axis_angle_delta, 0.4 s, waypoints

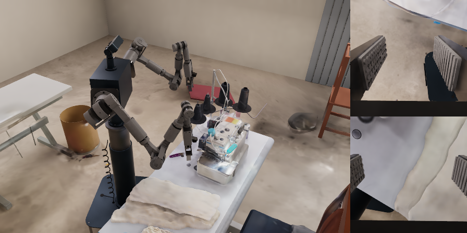R 427 -284 225, 5 3 -100, 19 -98 -2, 81. L 396 374 275, 16 -4 -99, -12 -99 2, 48. Camera 500 -1557 1348, -9 82 -56, 99 11 0

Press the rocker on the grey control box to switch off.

right position: -2.4 11.6 4.4; rotation: 0.02 -0.32 0.95 12.2
left position: 3.5 -7.4 7.8; rotation: -0.10 -0.80 -0.59 12.4; gripper: 1.7
